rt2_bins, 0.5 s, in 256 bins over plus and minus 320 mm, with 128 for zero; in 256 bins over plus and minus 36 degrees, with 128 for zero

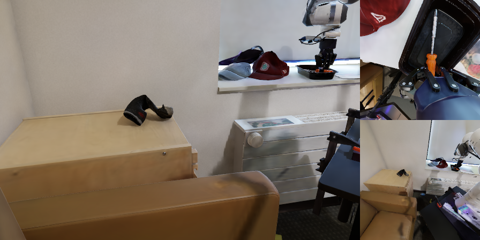R 409 -633 77, -3 3 -100, -39 -92 -1, 31. Camera 83 883 341, 61 -71 -35, -76 -64 -1

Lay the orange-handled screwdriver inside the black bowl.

0 128 128 128 128 128 128 254
